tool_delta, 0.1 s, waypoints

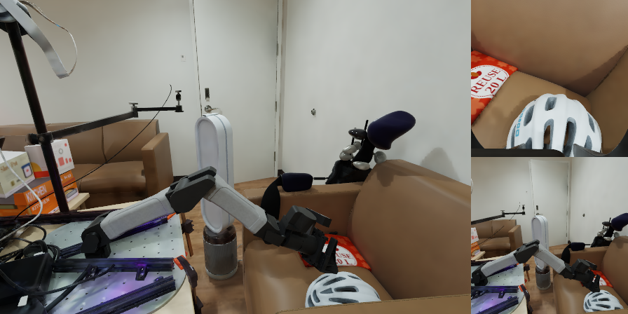R 272 550 579, 85 49 19, 32 -20 -93, 59. Camera 508, -1 30 95, 100 3 0

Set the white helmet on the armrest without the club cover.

R476497504502494500501
